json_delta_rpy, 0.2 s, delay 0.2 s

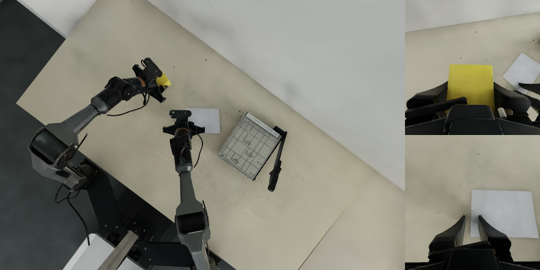R 399 99 -20, 32 22 -92, 58 -82 0, 26. L 470 265 73, 48 -13 -87, -25 -97 0, 57. Camera 366 -17 1040, 4 3 -100, 59 -81 0

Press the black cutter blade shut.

{"right": {"position": {"x": -5.0, "y": -8.6, "z": 24.2}, "grip": 0.32}, "left": {"grip": 0.46}}
